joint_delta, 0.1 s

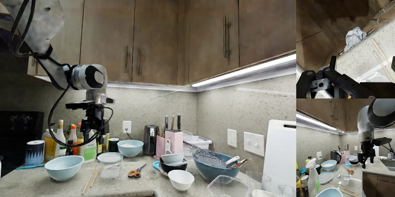R joints 3 -18 12 -139 2 118 20, 408 110 238, -8 -6 -99, 8 99 -7, 89. Camera -26 -315 405, 92 38 6, 38 -93 4

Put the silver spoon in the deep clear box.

R506618509622491525461500
